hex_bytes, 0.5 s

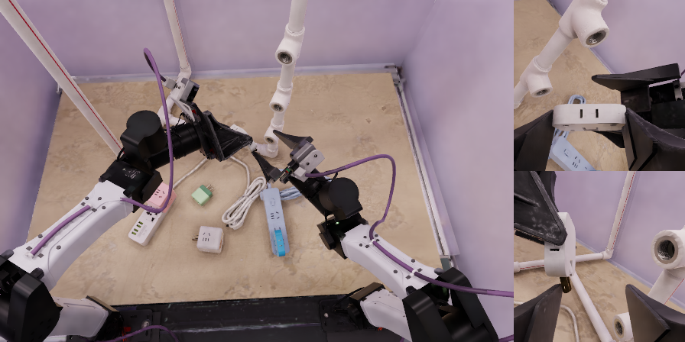R 21 643 355, -70 -22 68, 71 -20 67, 61. L -38 616 365, 85 9 52, 45 -62 -64, 65. Camera 909, 0 91 41, 100 0 0

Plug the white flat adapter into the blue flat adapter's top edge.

7F376280680080080052580B7F78018088047FE6E3
